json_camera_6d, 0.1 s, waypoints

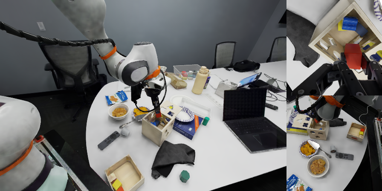R 74 75 628, 22 78 59, -8 -59 80, 30. Camera 644, 2 -81 -59
{"arm": {"position": [0.074, 0.075, 0.628], "rotation": [-0.974, 0.218, 0.069, -0.075, -0.590, 0.804], "gripper": 0.030}}

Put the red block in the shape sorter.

{"arm": {"position": [0.082, 0.094, 0.644], "rotation": [-0.971, 0.227, 0.070, -0.080, -0.591, 0.803], "gripper": 0.000}}
